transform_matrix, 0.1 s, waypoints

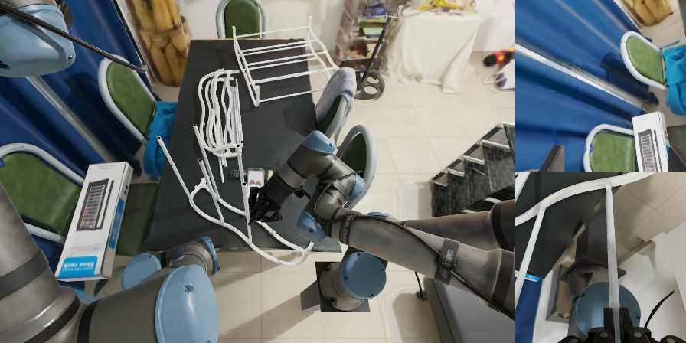R 153 3 240, -41 58 -71, -82 -58 0, 9. L 349 386 742, 54 53 -65, 1 -78 -62, 88. Camera -117 -17 972, 52 0 -86, 0 -100 0
right matrix: 0.408 -0.815 -0.412 0.153 -0.577 -0.579 0.576 0.003 -0.708 0.003 -0.706 0.240; gripper: 0.009
left matrix: 0.839 0.012 0.544 0.349 -0.331 -0.781 0.529 0.386 0.431 -0.624 -0.652 0.742; gripper: 0.088

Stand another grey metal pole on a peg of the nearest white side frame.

right matrix: 0.407 -0.815 -0.412 0.152 -0.577 -0.580 0.575 0.005 -0.708 0.004 -0.707 0.235; gripper: 0.000
left matrix: 0.837 0.013 0.547 0.349 -0.336 -0.777 0.532 0.386 0.432 -0.629 -0.646 0.742
